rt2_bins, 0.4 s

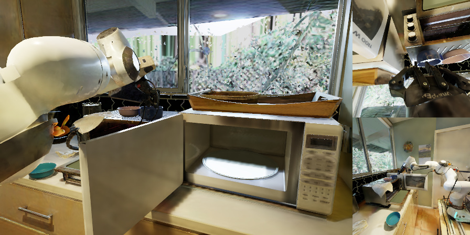R 758 -91 326, 70 4 -72, 3 100 8, 33. Camera 27 -604 434, 86 47 -18, 48 -88 -1

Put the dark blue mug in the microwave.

0 134 128 129 128 127 131 159
